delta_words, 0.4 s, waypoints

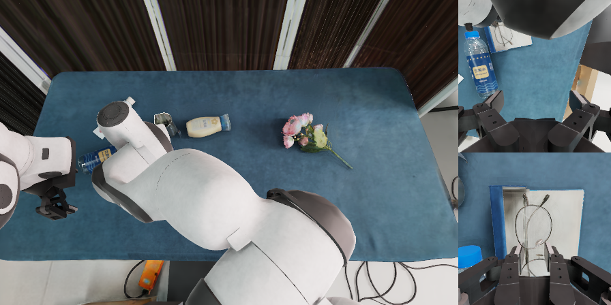R -249 803 298, -2 100 1, 38 1 -93, 27. L -361 593 163, 1 100 1, 21 1 -98, 85. Camera 867, 0 92 40, 100 0 0

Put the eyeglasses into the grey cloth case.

R left 1 down 24 away 4 tipaway 5 cw 3 tipleft 2 close 27 L right 0 tipaway 0
